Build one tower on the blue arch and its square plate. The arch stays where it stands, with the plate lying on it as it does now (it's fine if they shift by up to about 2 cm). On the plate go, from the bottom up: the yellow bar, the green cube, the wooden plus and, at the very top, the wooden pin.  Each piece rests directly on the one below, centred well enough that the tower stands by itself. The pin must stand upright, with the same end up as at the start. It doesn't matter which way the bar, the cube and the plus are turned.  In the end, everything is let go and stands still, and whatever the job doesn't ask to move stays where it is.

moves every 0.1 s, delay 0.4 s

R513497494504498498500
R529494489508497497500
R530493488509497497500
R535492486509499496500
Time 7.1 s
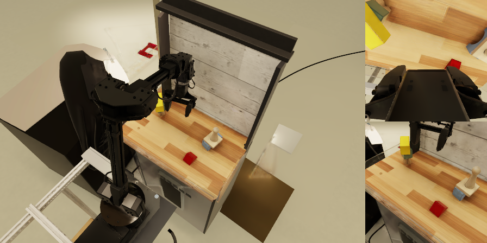C555 R496650363489596473405498532052

R537492485510498495500
R532493487508499496500
R531493487508499496500
R530495488508498496500
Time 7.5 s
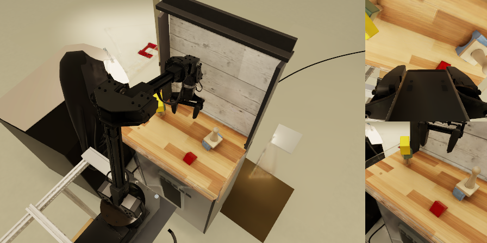C555 R504649360492598481403497524052

R529495487508500497500
R520496492506501498500
R516499493504501498500
R514501495505500499500
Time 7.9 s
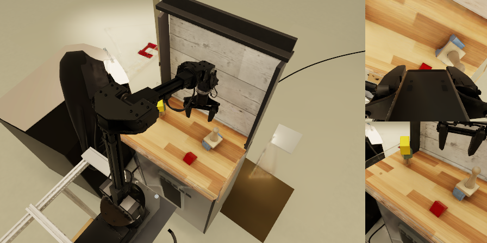C555 R516647355497600492402499518052

R514502495505500499500
R512503495503501499500
R511503496503501500500
R507505497
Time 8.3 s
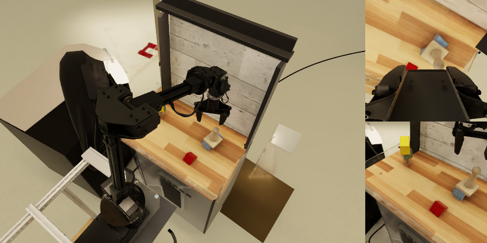C555 R521647353499600495401500516052

R505506498
R503508499
R503507500
R502506500
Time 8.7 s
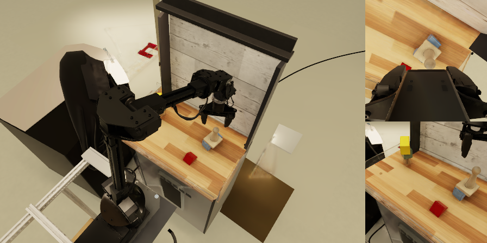C555 R524647351501600498401501515052

R503503500
R503502500
R503502500
R503502500
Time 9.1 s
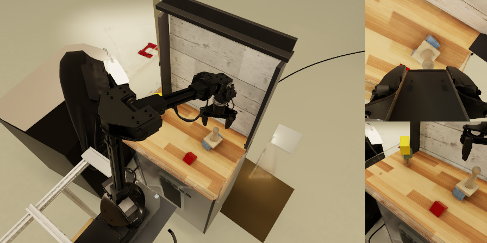C555 R524649351501600498401501515052

R503501500
hold
hold
hold
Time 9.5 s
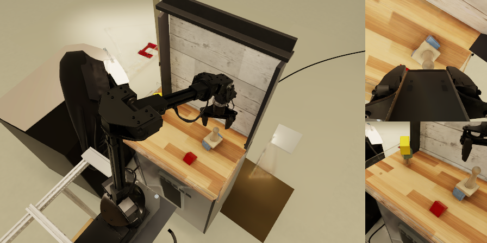C555 R525650351500600499401501516052

hold
R500511499
R500522498
R499522496
R498516497
R499507499499500500460
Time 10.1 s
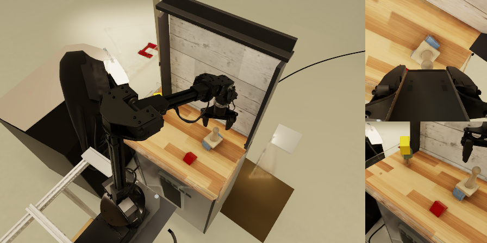C555 R526651351502600501401502516052

R499503499499500500460
R499502499499500500462
R499502498499500500481
R499501499499500500482
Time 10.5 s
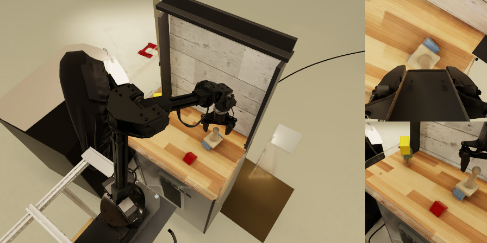C555 R525657351501600500401501516038

R499501499499500500482
R499501499500500500482
R500490500
R501477501500500499490
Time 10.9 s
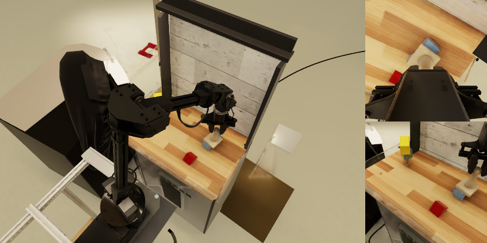C555 R525657351501600500401501516018

R501481486
R502489472503500498490
R503491476503501498490
R504501475
R504506477
R503508475
R504502485
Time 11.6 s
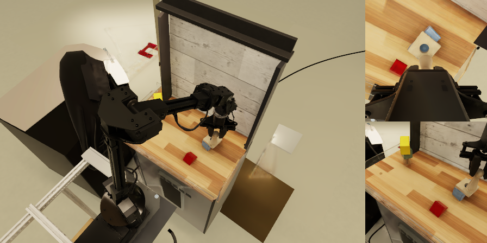C555 R525655343499600499401499516018

R503503491
R502506494
R501507494500501500490
R501506495
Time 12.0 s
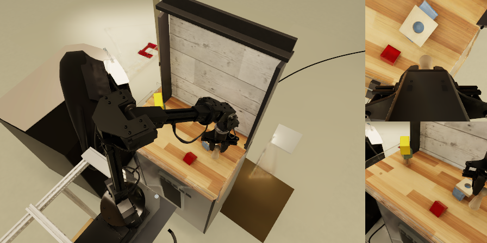C555 R525659335499600499401499516018

R501505496
R501504497
R502505499
R501506500
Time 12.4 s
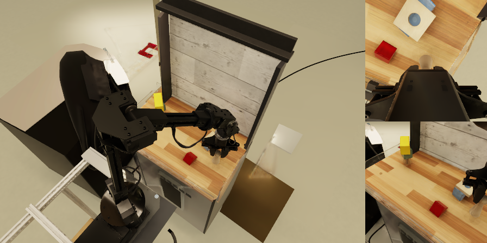C555 R526661333501600499401501516018

R501507499
R501505499
hold
hold
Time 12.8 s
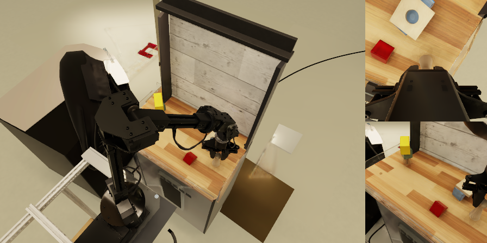C555 R526663332501600499401501516018

hold
hold
R500504502
R499509504501499500490
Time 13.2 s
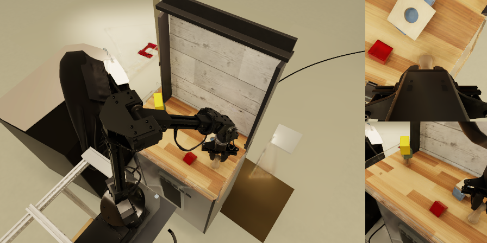C555 R526665332500600499401500516018

R498508503500499501514
R497504502500499501513
R498502501500499501511
hold
hold
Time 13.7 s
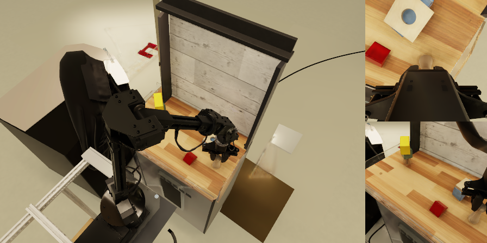C555 R526667332501600500401501516024

hold
hold
R502485499500501499521
R505471498500502498521
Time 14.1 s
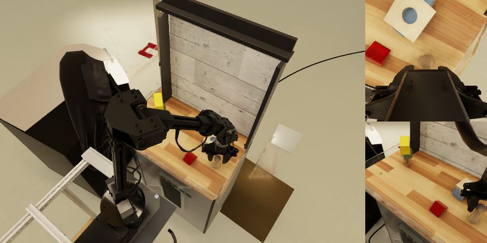C555 R526667332500600500401500516030

R494473509500500498512
R484479522501496497500
R477486528500494498500
R475487530500493498500
R476486531501493498500
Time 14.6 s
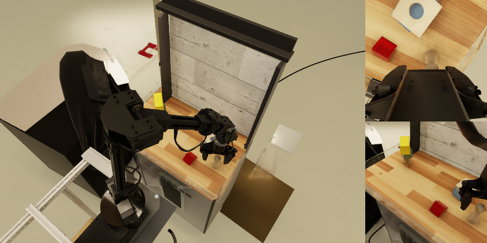C555 R524663332498600499402498518050

R479486530502493498500
R478489529501494498500
R476489530500494498500
R476491528500494499500
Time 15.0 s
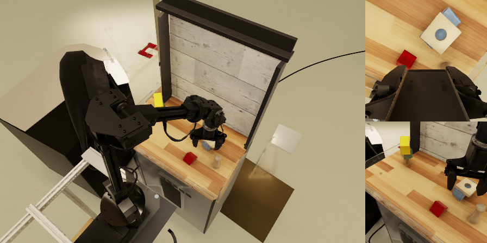C555 R515659342498600498401498511051

R477491529501494498500
R476491529501494498500
R477491528500493498500
R476493527499493499500
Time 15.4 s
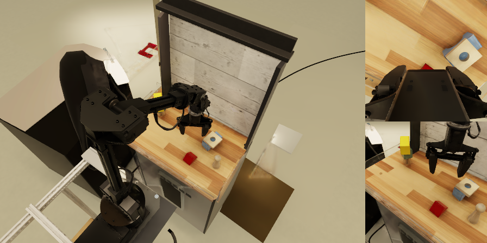C555 R506657352498600498400498505051

R475494528499494499500
R476494527500494498500
R476495527500494498500
R476496526499494499500
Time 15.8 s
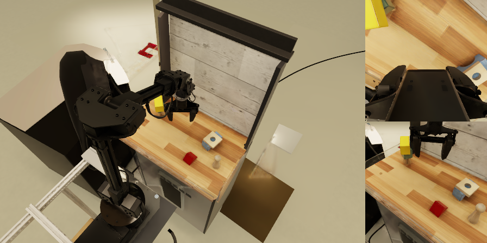C555 R497654362499600499400499499051

R479496525500494499500
R486497516500496498500
R488497513500497498500
R490498513
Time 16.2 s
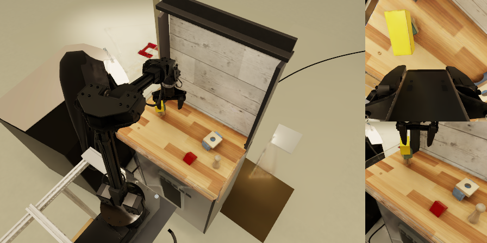C555 R488652373499600499400499493051

R491499513
R493500509500498498500
R494499507
R498500504
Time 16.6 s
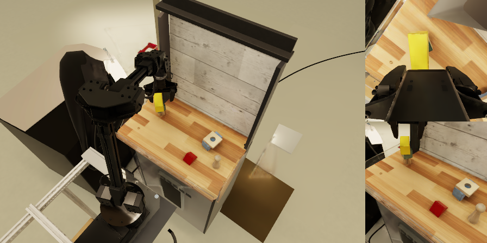C555 R483652378499600500401499489051

R500503503
R501505501
R501506500
R501504501
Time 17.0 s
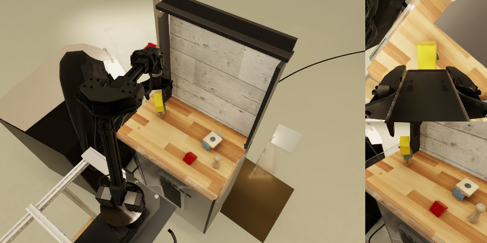C555 R480653381499600499401499487051

hold
hold
hold
hold
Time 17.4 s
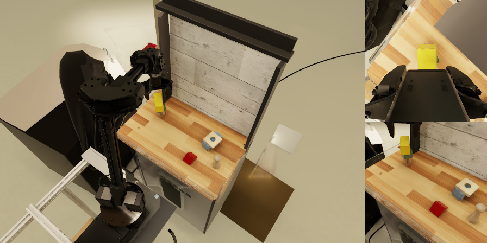C555 R480654381499600500401499487051

hold
hold
hold
hold
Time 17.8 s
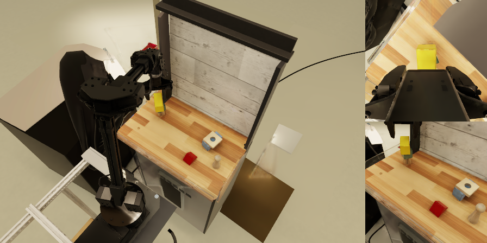C555 R480654381500600500401500487051

R499511500500497501500
R498522500500495501500
R498523498498497501500
R498516498
R499507499500499501460
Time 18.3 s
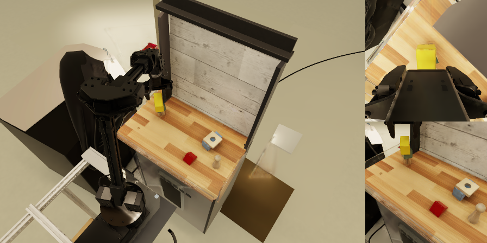C555 R480656382501600501401501486051

R499502499500499501460
R499501499500499501463
R499500500500500501473
R499500500500500501473
